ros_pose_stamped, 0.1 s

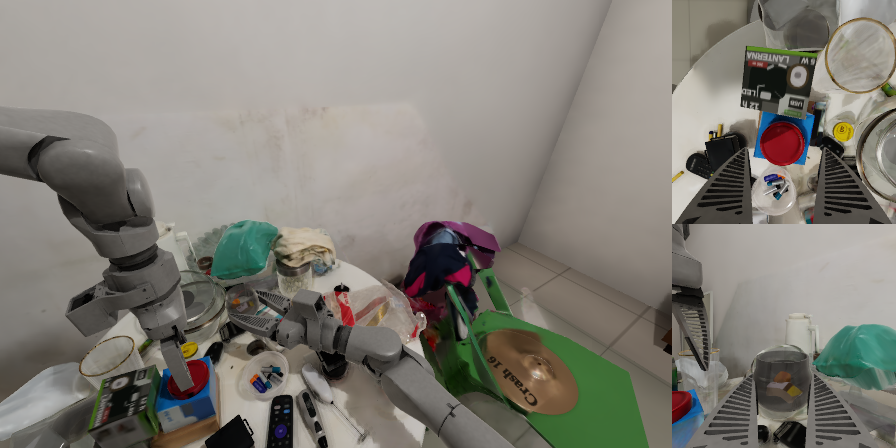R 506 243 152, 37 93 0, 93 -37 0, 69. L 358 316 164, 0 1 -100, 85 52 1, 93. Base. Camera 42 23 642, 87 0 -50, 0 -100 -1
right_pose: {position: {x: 0.5059, y: 0.2431, z: 0.1517}, orientation: {x: -0.586, y: -0.396, z: -0.585, w: 0.398}}
right_gripper: {position: 0.0692}
left_pose: {position: {x: 0.3579, y: 0.3156, z: 0.1637}, orientation: {x: 0.490, y: 0.872, z: 0.003, w: 0.001}}
left_gripper: {position: 0.0929}
base: {forward: 0.0000, left: 0.0000, turn_left: 0.000}

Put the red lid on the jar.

right_pose: {position: {x: 0.5058, y: 0.2431, z: 0.1518}, orientation: {x: -0.586, y: -0.396, z: -0.584, w: 0.398}}
right_gripper: {position: 0.0284}
left_pose: {position: {x: 0.3558, y: 0.3147, z: 0.1631}, orientation: {x: 0.490, y: 0.872, z: 0.002, w: 0.002}}
left_gripper: {position: 0.0941}
